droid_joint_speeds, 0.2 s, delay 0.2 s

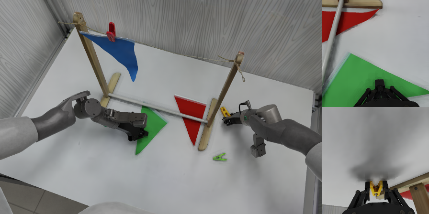R joints 78 25 -122 -62 -89 -25 -7, 538 -122 15, 30 30 -91, -71 71 1, 24. L joints -39 57 77 -83 -31 1 -41, 375 162 12, 12 -69 -71, -99 -16 -1, 0. Camera 134 23 897, 38 13 -92, 31 -95 0

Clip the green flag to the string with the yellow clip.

[0.00, 0.00, 0.00, 0.01, 0.00, 0.01, -0.01, 0.85, 0.11, 0.12, 0.00, -0.20, 0.01, 0.01, 0.11, 1.00]
